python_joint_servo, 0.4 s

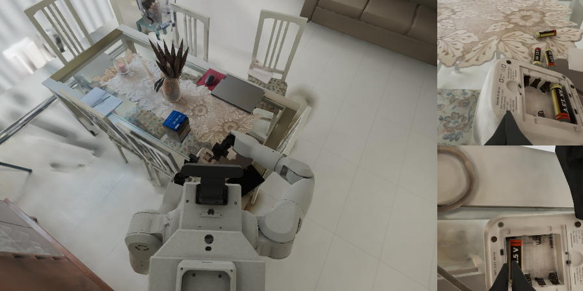R joints -54 -34 81 83 5 23 62, 521 13 86, -26 51 -82, 49 80 34, 3. L joints -17 14 -11 -106 5 17 13, 516 113 79, 84 -43 -34, -46 -89 0, 0. Camera -101 -11 1387, 48 0 -88, 3 -100 2
right.servo_j([-0.949, -0.592, 1.422, 1.449, 0.080, 0.401, 1.075])
right.gripper.move(0.003)
left.servo_j([-0.292, 0.241, -0.194, -1.856, 0.083, 0.292, 0.234])
left.gripper.move(0.000)

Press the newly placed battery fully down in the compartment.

right.servo_j([-0.932, -0.569, 1.414, 1.430, 0.104, 0.453, 1.075])
right.gripper.move(0.004)
left.servo_j([-0.291, 0.238, -0.197, -1.850, 0.077, 0.322, 0.225])
